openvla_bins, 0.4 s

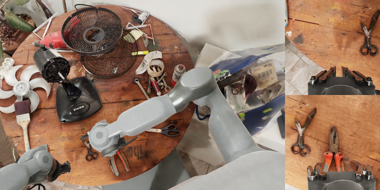R -123 248 1004, 0 37 93, 88 -44 18, 73. L -323 325 941, 0 37 93, 95 -29 11, 16. Camera 1075, 0 -37 -93

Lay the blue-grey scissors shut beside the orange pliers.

163 117 131 128 114 92 210 128 128 128 128 128 128 44
